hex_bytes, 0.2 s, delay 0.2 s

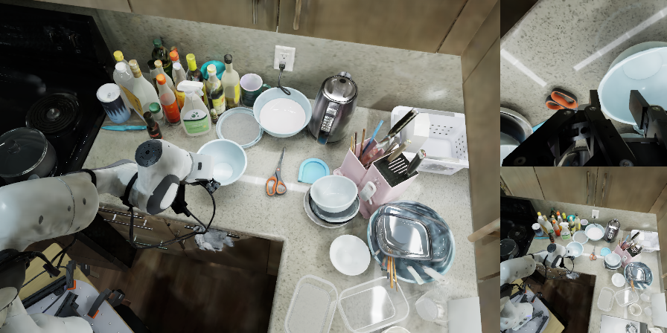R -126 1050 500, 33 92 22, -62 3 78, 36. Camera 1223, -1 89 46, 100 1 0

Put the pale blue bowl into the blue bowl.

71A70084086D7DE8F3975
